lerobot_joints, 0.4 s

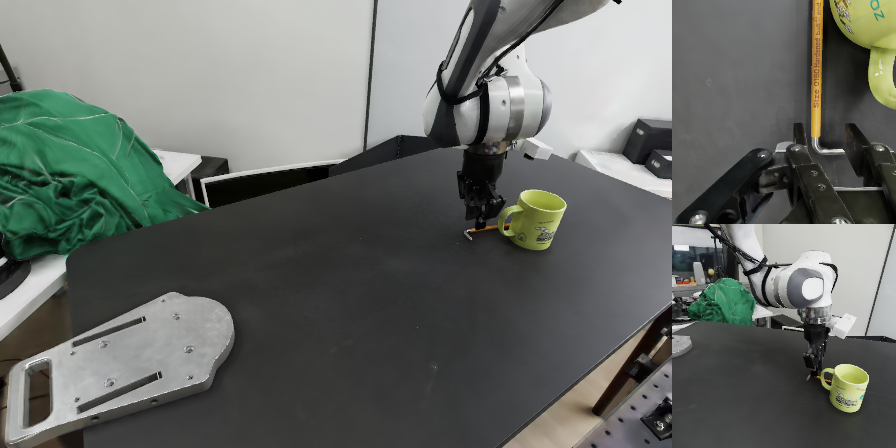R joints 7 39 -29 -116 21 149 -107, 538 -251 34, -5 -12 -99, -95 31 1, 33. Camera 130 377 479, 69 -46 -56, -54 -84 3
{"j1.pos": 6.6, "j2.pos": 39.1, "j3.pos": -28.6, "j4.pos": -115.7, "j5.pos": 21.3, "j6.pos": 149.2, "j7.pos": -106.8, "grip.pos": 38}

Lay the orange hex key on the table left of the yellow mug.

{"j1.pos": 4.5, "j2.pos": 41.2, "j3.pos": -26.5, "j4.pos": -115.7, "j5.pos": 22.5, "j6.pos": 152.6, "j7.pos": -108.8, "grip.pos": 38}
